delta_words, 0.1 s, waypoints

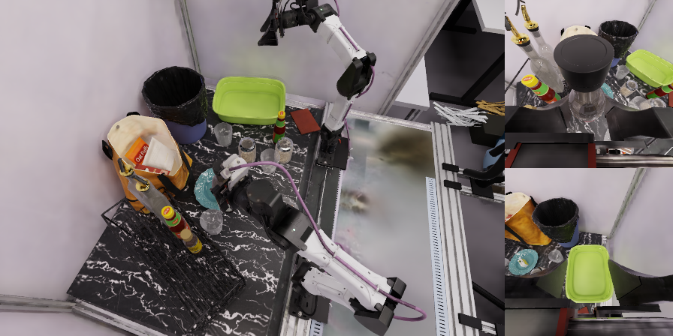R 36 568 952, -96 26 10, 11 1 99, 86. L -88 616 323, -72 18 67, 68 -2 73, 60. Camera 972, 0 86 52, 100 0 0

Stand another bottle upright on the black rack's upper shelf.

R up 1 near 1 tipaway 0 L right 6 down 1 near 46 tipnear 2 ccw 3 tipright 1 close 40
